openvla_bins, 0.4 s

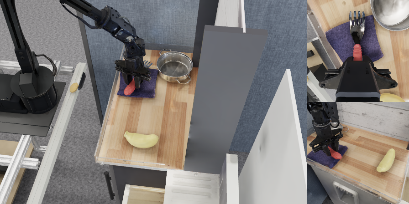R -53 -56 904, 3 62 78, 90 33 -29, 21. Camera 711, 0 -62 -78

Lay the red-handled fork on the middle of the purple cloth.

128 130 130 128 127 127 202
